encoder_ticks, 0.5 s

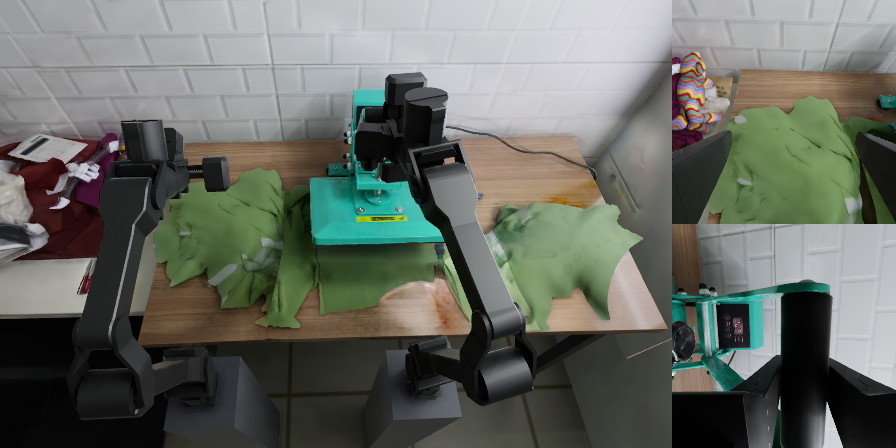R joints 13 70 80 -28 5 -86, 380 -159 396, 94 13 -30, 30 0 95, 23. L joints 0 70 74 -44 0 -1, 353 229 293, 78 0 -63, 0 -100 1, 86. Camera -182 -36 895, 55 -3 -83, -4 -100 0
2193,2839,2954,1733,2100,1067,23,2052,2839,2894,1548,2053,2042,86

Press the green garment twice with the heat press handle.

2209,2769,2858,1760,2110,1076,19,2052,2839,2894,1548,2053,2042,86
